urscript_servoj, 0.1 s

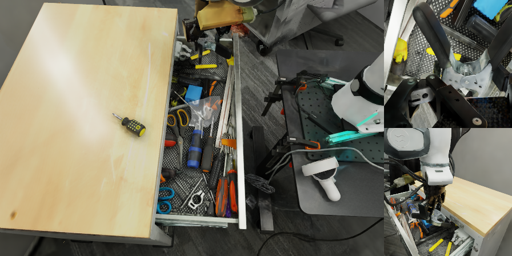R joints -10 4 -4 -139 4 144 50, 482 -109 13, 2 2 -100, 92 40 3, 61. Camera 483 448 559, 3 -45 -89, -100 -8 1
servoj([-0.1666, 0.0645, -0.0655, -2.4203, 0.0732, 2.5103, 0.8653])
rq_move(71)

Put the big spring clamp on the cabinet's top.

servoj([-0.1636, 0.0482, -0.0694, -2.2874, 0.0168, 2.3455, 0.9133])
rq_move(192)
